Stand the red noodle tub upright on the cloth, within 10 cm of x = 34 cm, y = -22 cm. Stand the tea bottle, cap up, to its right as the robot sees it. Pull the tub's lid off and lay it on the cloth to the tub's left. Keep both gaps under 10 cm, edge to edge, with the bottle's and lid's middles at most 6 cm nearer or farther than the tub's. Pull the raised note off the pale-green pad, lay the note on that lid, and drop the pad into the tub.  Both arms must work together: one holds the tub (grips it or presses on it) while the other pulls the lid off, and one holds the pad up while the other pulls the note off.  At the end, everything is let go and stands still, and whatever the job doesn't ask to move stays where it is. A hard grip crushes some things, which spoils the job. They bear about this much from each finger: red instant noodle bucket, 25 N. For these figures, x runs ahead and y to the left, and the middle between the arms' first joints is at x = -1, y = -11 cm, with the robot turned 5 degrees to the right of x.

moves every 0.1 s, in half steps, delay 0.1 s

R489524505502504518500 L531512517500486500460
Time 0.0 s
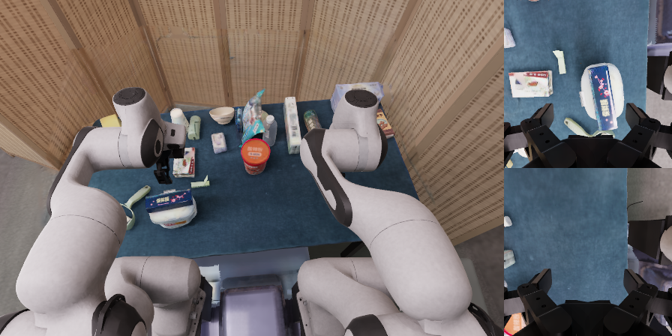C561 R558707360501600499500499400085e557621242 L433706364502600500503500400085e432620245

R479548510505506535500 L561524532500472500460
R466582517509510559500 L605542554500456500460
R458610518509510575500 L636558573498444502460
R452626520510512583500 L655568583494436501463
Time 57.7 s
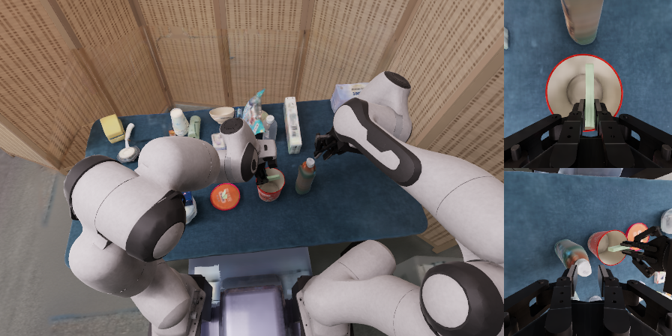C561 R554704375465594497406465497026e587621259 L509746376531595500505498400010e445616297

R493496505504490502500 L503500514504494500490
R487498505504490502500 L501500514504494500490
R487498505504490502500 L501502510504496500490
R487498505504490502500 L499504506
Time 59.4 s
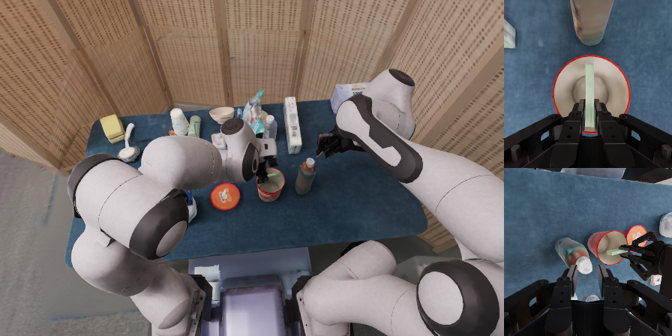C561 R554703376464593497407464493026e585620260 L509746378530595502507500400011e446616298

L500500500500500500521
L500500500500500500512
hold
hold
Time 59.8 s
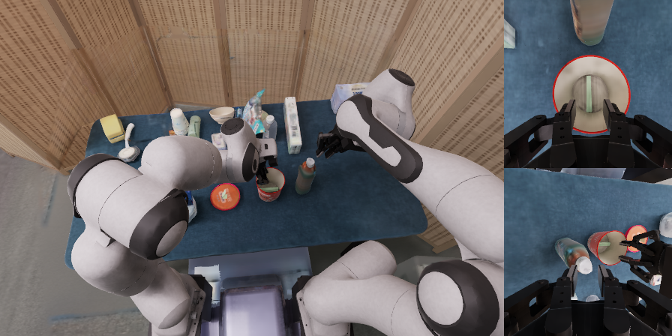C561 R554703376464593497407464493026e585620260 L509746378530595502507500400034e445616297

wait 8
L488470499
L478440498
L449408489
L422384477
L395380464
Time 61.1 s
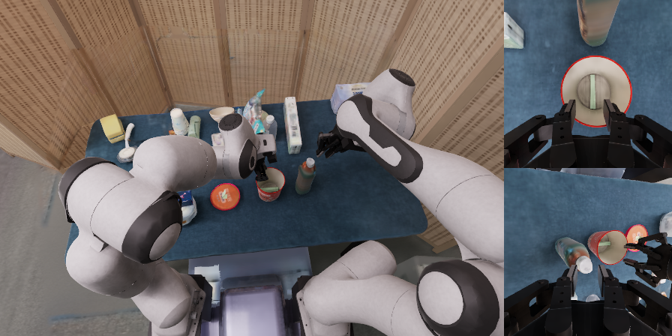C561 R554703376464593497407464493026e585620260 L507740380530595504508501400034e441615294

L378388453
L388414448
L406436447
L440466452
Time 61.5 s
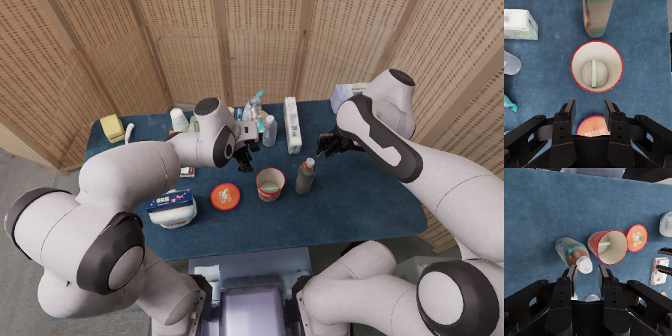C561 R554703376464593497407464493026e585620260 L493724380531595504509502400034e429613282

L464486458
L479500466
L483506470496502504500
L484506474496502504500
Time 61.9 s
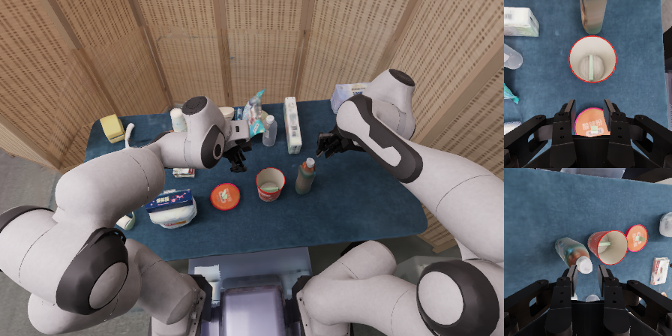C561 R554703376464593497407464493026e585620260 L489720377532595505509502400034e424613276

L486504477
L488500479
L491498485
L495496489
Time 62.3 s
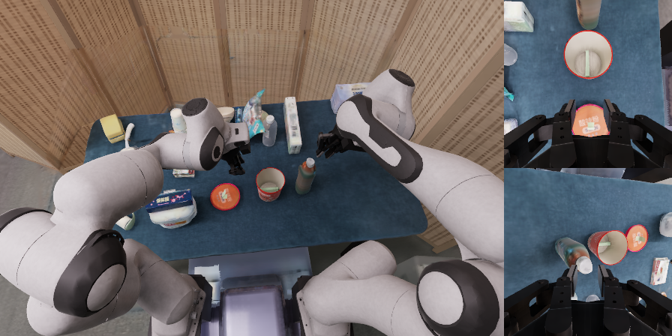C561 R554703376464593497407464493026e585620260 L487721375530595503508500400034e423613275

L501498494
hold
L504500500
L504502502
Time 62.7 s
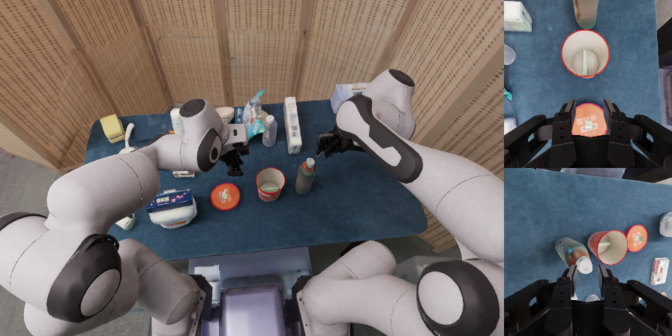C561 R554703376464593497407464493026e585620260 L487721374531595503508500400034e422614273

L502502504
L500502504
L499502506
L500502504
L502502504
L502502504
L502502504
L502502504
L502502504
L502500504
L502500504
L502498504
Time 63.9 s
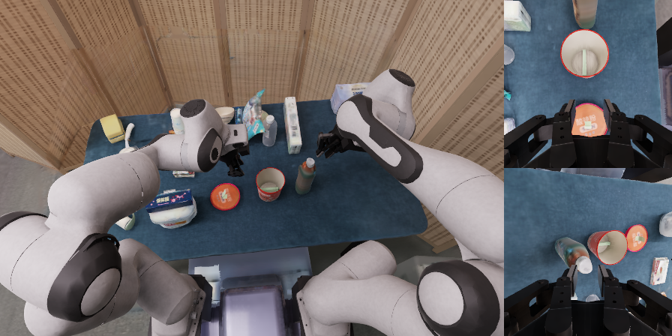C561 R554703376464593497407464493026e585620260 L487721374531595502508500400034e422614274

L502498504
L502498504
hold
hold
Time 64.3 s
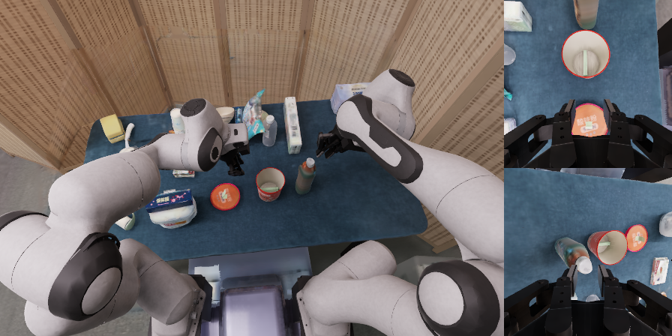C561 R554703376464593497407464493026e585620260 L487721374531595503508500400034e422614274

done
